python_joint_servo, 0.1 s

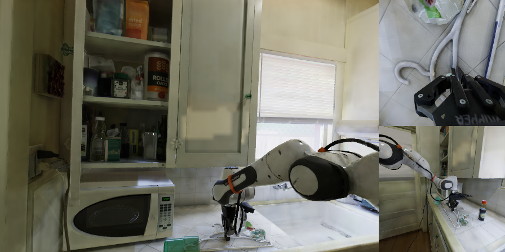R joints -8 48 -6 -79 5 130 -81, 729 -155 14, 4 -2 -100, -91 40 -4, 6. Camera 104 509 558, 83 -55 -1, -55 -83 4
arm.servo_j([-0.134, 0.836, -0.097, -1.375, 0.083, 2.269, -1.410])
arm.gripper.move(0.006)

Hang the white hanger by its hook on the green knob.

arm.servo_j([-0.131, 0.830, -0.099, -1.386, 0.081, 2.270, -1.414])
arm.gripper.move(0.000)
